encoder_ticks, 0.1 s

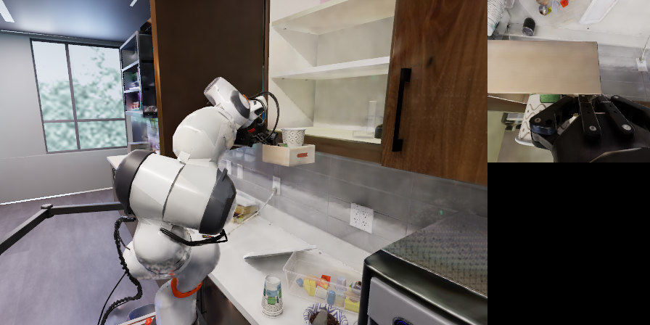R joints 70 -54 -25 -134 -60 115 50, 444 154 625, 77 5 -64, -11 99 -6, 5. Camera -175 -700 786, 48 85 -21, 87 -49 0
2840,1435,1761,523,1363,3362,2620,5

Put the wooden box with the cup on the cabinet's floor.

2868,1516,1759,682,1394,3324,2606,0
